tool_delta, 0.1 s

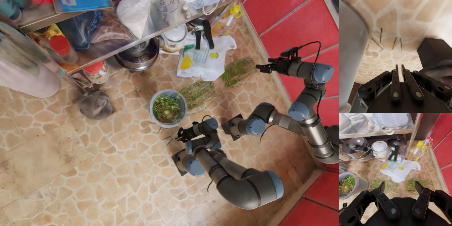R 740 822 366, -25 86 45, 88 1 47, 88. L 364 1245 -78, -53 77 -35, 58 3 -81, 12. Camera 1404, 24 97 9, 97 -24 0

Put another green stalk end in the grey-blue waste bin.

L537510561488495491499
